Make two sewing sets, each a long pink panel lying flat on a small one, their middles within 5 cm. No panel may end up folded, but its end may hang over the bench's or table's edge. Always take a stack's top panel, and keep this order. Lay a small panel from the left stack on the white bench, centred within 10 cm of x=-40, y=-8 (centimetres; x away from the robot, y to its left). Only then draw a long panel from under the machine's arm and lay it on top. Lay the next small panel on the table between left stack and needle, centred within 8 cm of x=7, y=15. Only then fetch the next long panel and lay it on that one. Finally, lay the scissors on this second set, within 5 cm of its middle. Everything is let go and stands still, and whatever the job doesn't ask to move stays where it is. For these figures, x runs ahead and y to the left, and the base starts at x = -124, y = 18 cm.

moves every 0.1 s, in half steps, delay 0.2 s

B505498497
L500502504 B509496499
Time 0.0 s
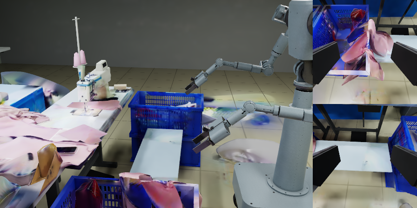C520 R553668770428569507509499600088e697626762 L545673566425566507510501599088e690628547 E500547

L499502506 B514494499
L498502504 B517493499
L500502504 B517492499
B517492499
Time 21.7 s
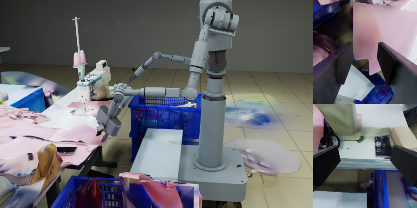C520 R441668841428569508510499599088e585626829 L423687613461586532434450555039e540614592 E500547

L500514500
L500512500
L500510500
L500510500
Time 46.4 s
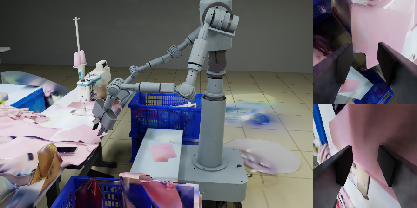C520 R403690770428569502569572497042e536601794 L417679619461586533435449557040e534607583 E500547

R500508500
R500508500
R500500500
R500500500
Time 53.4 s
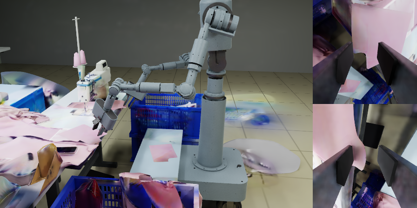C520 R442698769451587496587550507042e562620804 L417679619461586533435449557040e534607583 E500547

hold
R500500500500498500460
R500500500500498500460
R500500500500500500477
R500500500500500500489
R500500500500500500489
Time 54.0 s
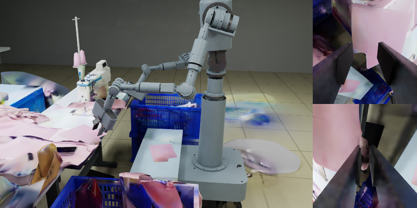C520 R442698768451587495587550507012e562620804 L417679619461586533435449557040e534607583 E500547

R500500502500500500490
R514488498
R526480497
R544462495
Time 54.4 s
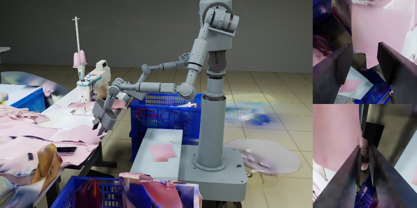C520 R443698768450587495586550507012e563621805 L417679619461586533435449557040e534607583 E500547

R562450495
R568444494
R564440494
R558436495
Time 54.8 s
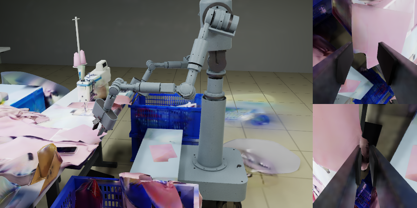C520 R453689767450587495586550507012e572624806 L417679618461586533435449557040e534607583 E500547

R554434496500500498490
R546428496499500494490
R540422497501500494490
R534422496501500494490
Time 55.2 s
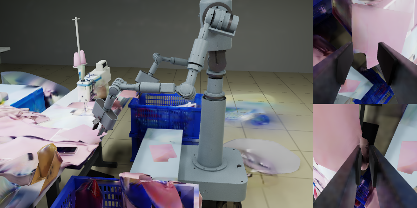C520 R466675766452588496587548507012e580626806 L417679618461586533435449557040e534607583 E500547

R530416494499500494490
R526414495499500494490
R526414495501500494490
R528418497501500492490
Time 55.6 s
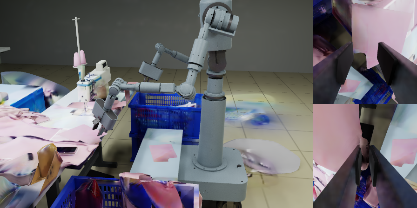C520 R474659766458591496590543508012e578625803 L417679618461586533435449557040e534607583 E500547

R526414495499500494490
R520432498500500496490
R514446498500500496490e462486501
R506472499e475492507
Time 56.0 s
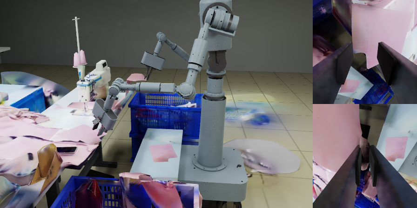C520 R480640765463593497592537508012e570622799 L417679618461586533435449557040e534607583 E500547

R496492500
hold
hold
hold
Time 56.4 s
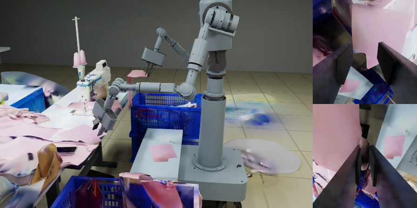C520 R481636764464593496593536508012e566621799 L417679618461586533435449557040e534607583 E500547

hold
hold
hold
hold
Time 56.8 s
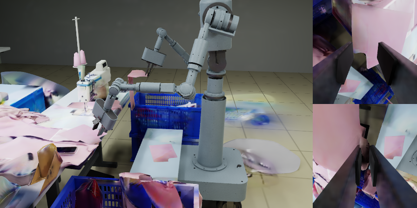C520 R481636764464593496593536508012e566621799 L417679618461586533435449557040e534607583 E500547

hold
hold
R500502498500498500490e500500500
R499510490502492500490e504502500
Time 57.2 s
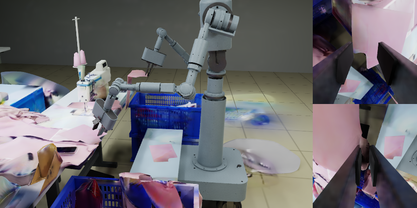C520 R481636764464593496593536508012e566621799 L417679618461586533435449557040e534607583 E500547

R500524482502482498490e508502499
R503536471500474496490e514504498
R504548463500470496490e516506498
R507558455500464496490e520506496
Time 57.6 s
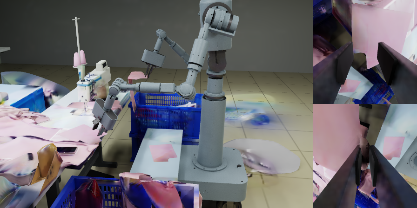C520 R481641761466594493592535519012e568621799 L417679618461586533435449557040e534607583 E500547

R512564450499458494490e520506496
R517572444497454494490e524506495
R523576439496454497490e526506495
R528582434494452497490e530508494
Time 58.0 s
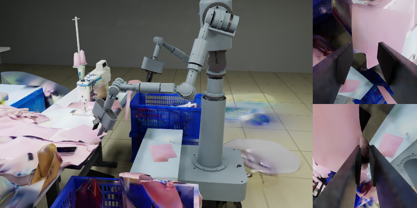C520 R482652752472595484584533543012e572623799 L417679618461586533435449557040e534607583 E500547

R534586433492450499490e530506494
R540584435490452499490e532506494
R546586432488454499490e532506494
R548582434486456504490e532506494
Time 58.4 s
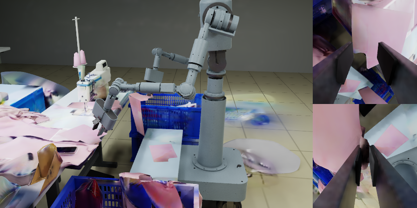C520 R488669738481593470563535569012e578624798 L417679618461586533435449557040e534607583 E500547

R553582439486460504490e534506494
R556578443486464504490e532504494
R552572449487468506490e530504494
R553568453487470508490e530504494
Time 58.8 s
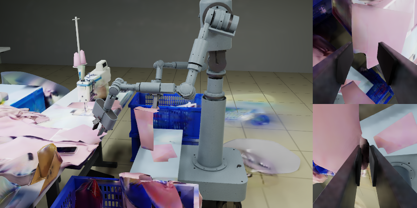C520 R498687724490589456537544582012e584625796 L417679618461586533435449557040e534607583 E500547

R552562460489474507490e528502495
R548556466491480505490e524502495
R543548473493482505490e520502496
R538542477493486505490e518502498
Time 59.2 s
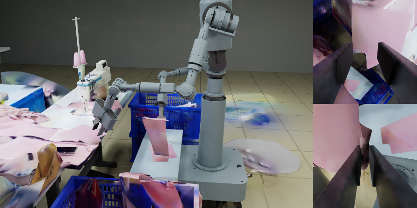C520 R508701715495584447516553583012e590626795 L417679618461586533435449557040e534607583 E500547

R530532482493490505490e516500498
R523522489497492504490e512500499
R513514492e506500499
R506506497e502500500
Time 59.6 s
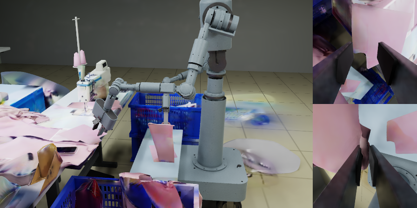C520 R515709710497581442505558581012e593626795 L417679618461586533435449557040e534607583 E500547

hold
hold
hold
hold
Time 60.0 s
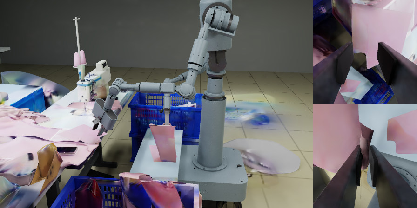C520 R516710709498581442504558581012e594626795 L417679618461586533435449557040e534607583 E500547

hold
hold
hold
hold
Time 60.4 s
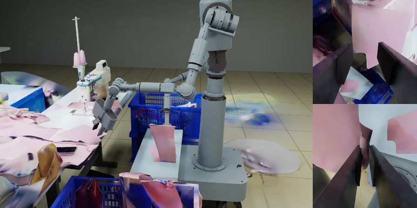C520 R516710709498581442504558581012e594626795 L417679618461586533435449557040e534607583 E500547

hold
hold
hold
hold
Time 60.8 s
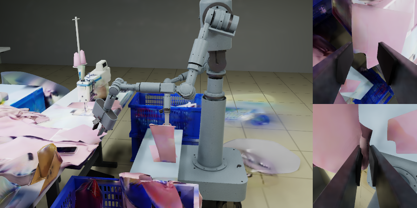C520 R516710709498581442504558581012e594626795 L417679618461586533435449557040e534607583 E500547

hold
R501508506e496500502
R501530526500498498490e493502511
R504556552500494496490e487504522
R505580578500494496490e484504534
R506594600e483506542
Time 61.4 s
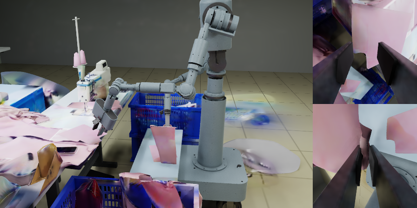C520 R518714712500581441502559581012e593626796 L417679618461586533435449557040e534607583 E500547

R508600618500498498490e483504546
R512600630e480502549
R510592634500504500490e478502551
R512584634500506500490e480500549
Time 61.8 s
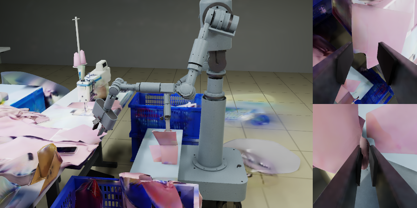C520 R520737737503580440500560580011e589627806 L417679618461586533435449557040e534607583 E500547

R513570625500506500490e479498545
R513556605502506502490e484498536
R510540581502506502490e489498527
R508522547e494498517
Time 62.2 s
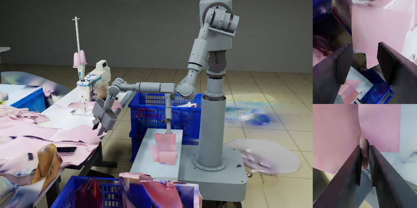C520 R522751760500580440502560580011e585627814 L417679618461586533435449557040e534607583 E500547

R500508520e497500506
R498500504
hold
hold
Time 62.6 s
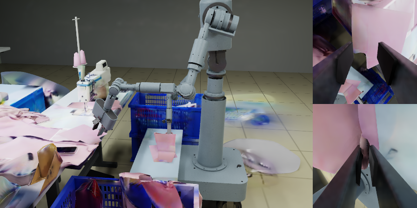C520 R523755769498581441503559581011e584627818 L417679618461586533435449557040e534607583 E500547

hold
hold
R499512506510502501490
R499524512518502502490
R501524510521500504490
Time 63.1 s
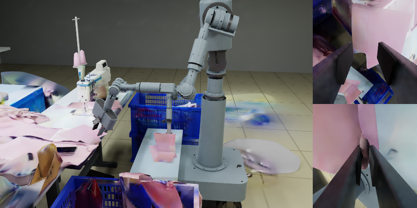C520 R522756771497583444504556583011e584627817 L417679618461586533435449557040e534607583 E500547

R503514506512500501490
R504514503512500501490
R501520510516500502490
R501520508516498502490
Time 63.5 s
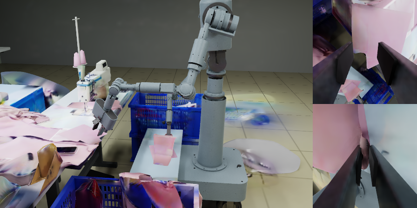C520 R523760772496588453504547588011e586627816 L417679618461586533435449557040e534607583 E500547

R501516506514500502490
R501514506512500503490
R503514506510500501490
R500514504510500501490
